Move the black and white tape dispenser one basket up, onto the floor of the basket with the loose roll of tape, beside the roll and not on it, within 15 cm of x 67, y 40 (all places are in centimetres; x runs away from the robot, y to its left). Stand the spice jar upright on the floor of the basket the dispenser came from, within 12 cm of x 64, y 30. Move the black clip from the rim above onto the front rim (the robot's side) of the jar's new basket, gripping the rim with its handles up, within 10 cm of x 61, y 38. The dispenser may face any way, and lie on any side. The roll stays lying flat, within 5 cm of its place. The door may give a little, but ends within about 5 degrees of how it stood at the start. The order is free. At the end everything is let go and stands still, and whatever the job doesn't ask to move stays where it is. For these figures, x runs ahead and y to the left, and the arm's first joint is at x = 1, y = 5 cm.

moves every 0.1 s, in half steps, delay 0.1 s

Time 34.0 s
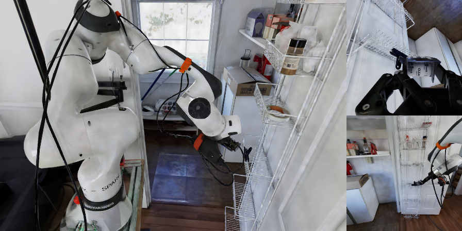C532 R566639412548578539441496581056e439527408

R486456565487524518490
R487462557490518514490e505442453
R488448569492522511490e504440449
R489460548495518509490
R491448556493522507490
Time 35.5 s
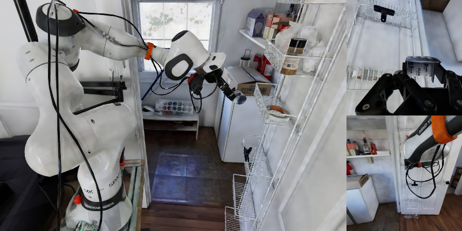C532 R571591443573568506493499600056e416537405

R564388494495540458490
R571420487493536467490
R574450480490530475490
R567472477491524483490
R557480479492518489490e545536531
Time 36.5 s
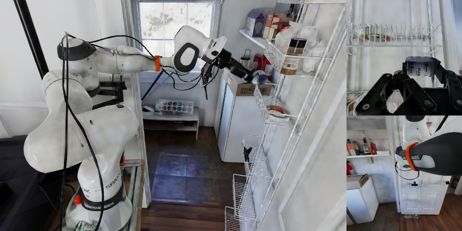C532 R587573443587546486517499599056e420560417

R525496490496508499490
R520498489496508501490e519490505
R514500488496506501490e515484504
R510502488496504503490
R507504491
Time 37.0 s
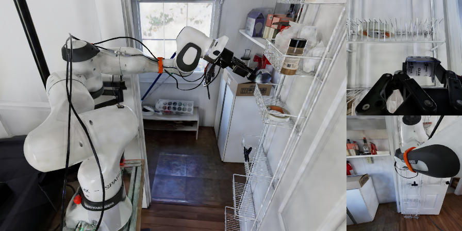C532 R589572442588544483520499598056e422561418

R505504493
R505504493
R505504495
R504506497
R502504500
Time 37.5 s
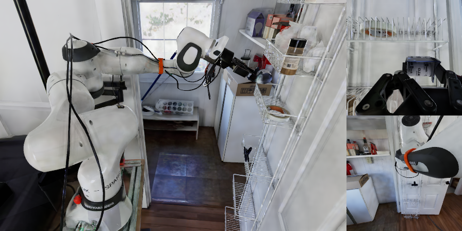C532 R590573441588544481521501598056e423561418

hold
hold
hold
hold
hold
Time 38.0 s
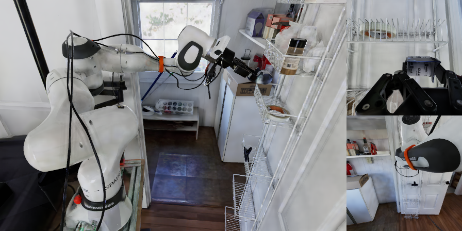C532 R590573441587546482521500598056e423558418

hold
hold
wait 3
R525504494501500504490
R549508490501500508490
R573514487502500514490
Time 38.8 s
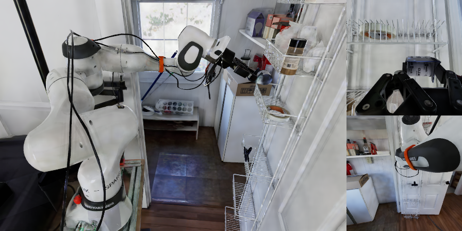C532 R591574441587546481521500598056e426557418

R589518486505500517490
R592520490507500519490
R588524496507498521490
R569534503507496521490
R554546508508496523490
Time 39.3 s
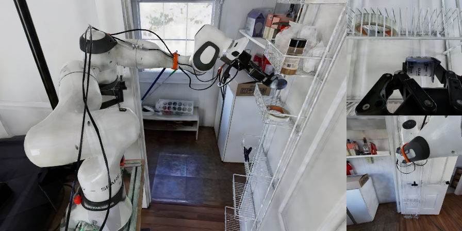C532 R607577436583553480522501597056e439553420

R532554511508496523490e555458491
R516558514508498523490e541466492
R506546513505498517490
R505542505504498515490
R504540501502500516490
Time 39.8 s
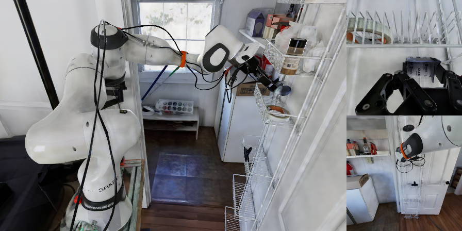C532 R611583438579559483521500598055e447548420

R504542499502500516490
R504534499502500514490
R504532499502500512490
R504532497502500512490
R506534497502500514490
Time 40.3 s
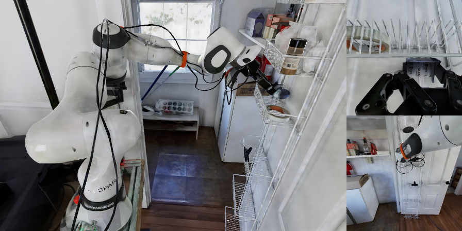C532 R612587438577562484521499598055e448547420

R506536497502500514490
R506534497502500512490
R505528495502500512490
R505524495502500510490
R503520495502500510490
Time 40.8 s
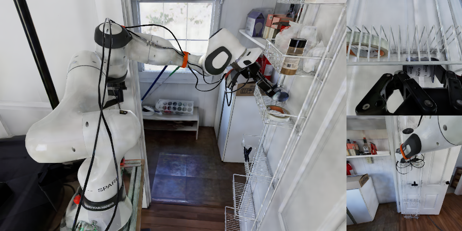C532 R612590438575564484521499598055e450547420

R503520495499500508490
R503520495499500508490
R503520495499500508490
R503516495501500506490
R504508497
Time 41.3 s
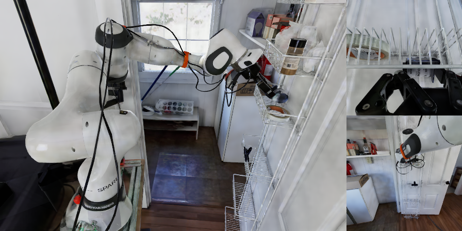C532 R612591438573566484521501598055e450547420

R504504497
R504502497
R504504497
R504504497
R504504497
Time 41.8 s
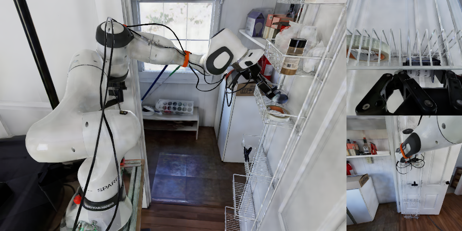C532 R612592438573567484521500598055e451546419

R504502497
R504500497
hold
hold
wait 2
R504500497500500500516
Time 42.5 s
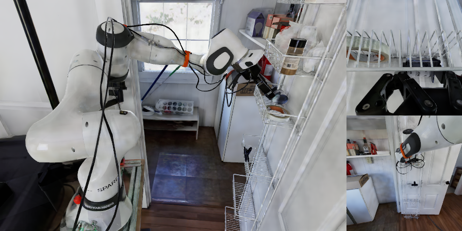C532 R612592438572567485521500598055e451546419

R504500497500500500516
R504500497500500500516
R500500500500500500509
R493500509
R490500514
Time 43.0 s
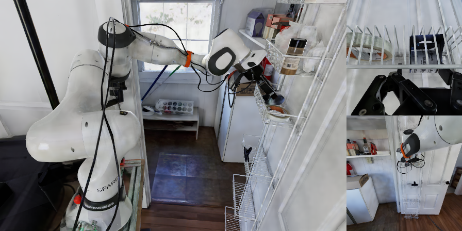C532 R614592436572567484522500598071e452546419

R488500512
R489500506
R490500500
R493500495
R495500493
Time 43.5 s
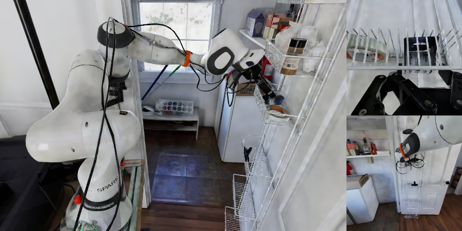C532 R613592439572567485520500598071e452546419

R496500490
R497500492
R485480496499502492500
R476458502498502486500
R466440505495502481500
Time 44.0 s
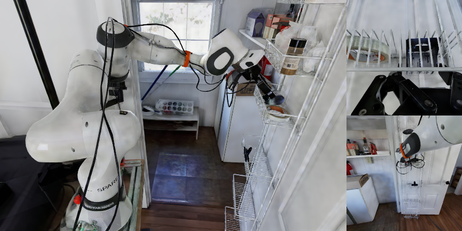C532 R611591438573567485521500598071e449546419

R463430508494502477500
R454428503492500475500
R447428498492498473500
R434438492493492479500
R423446488494488487500
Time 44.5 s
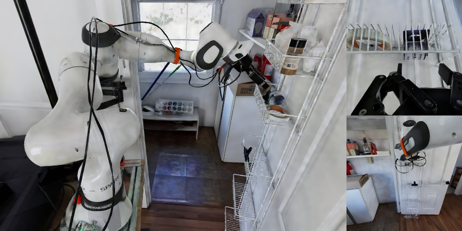C532 R602580441579560486518498598071e437546418

R415452487495484493500
R412452483495478497500
R414450481496474501500e421412425
R415450477499470504500e429398412
R427438461499460506500
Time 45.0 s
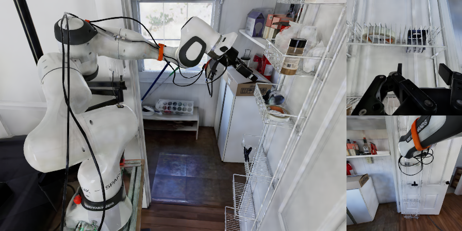C532 R586571438582557493508500600071e422539409

R437426445499452508500
R453416432499446508500
R464418427502442512500
R476418423504440510500
R486414421505440505500
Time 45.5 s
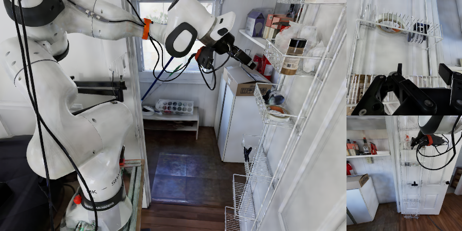C532 R575554424579559514481502598071e414518387

R501412419505450495500e516416356
R511406417506458487500e508452396
R527398411508476474500
R534388406509488468500
R539386403512498462500e502492471
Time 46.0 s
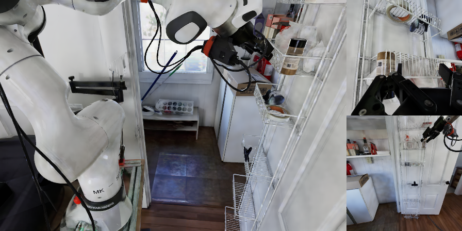C532 R578540405576554535459498591071e416505365

R549386397514506457500e509490480
R539408427509508466500
R528428457503506477500
R518444485499504484500
R513448494498502486500
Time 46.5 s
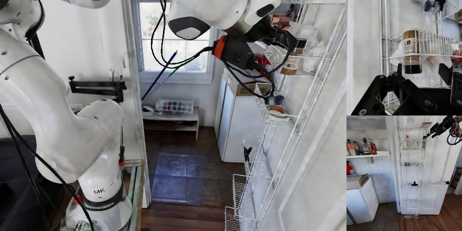C532 R582532393583542537460497592071e416503362

R513452494498502488500
R513452494498504488500
R512460496499502492500
R508474497
R506488497
